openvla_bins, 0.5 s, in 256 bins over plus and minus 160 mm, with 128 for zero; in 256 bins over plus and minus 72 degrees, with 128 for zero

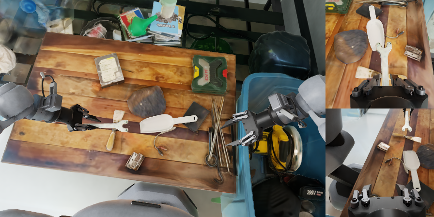R 203 91 759, -63 41 66, -18 -90 40, 57. L -238 60 858, 57 28 77, 2 94 -35, 25. Camera 946, 0 -34 -94

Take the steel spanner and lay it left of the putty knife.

183 139 121 132 122 133 165 57 131 175 129 131 119 1
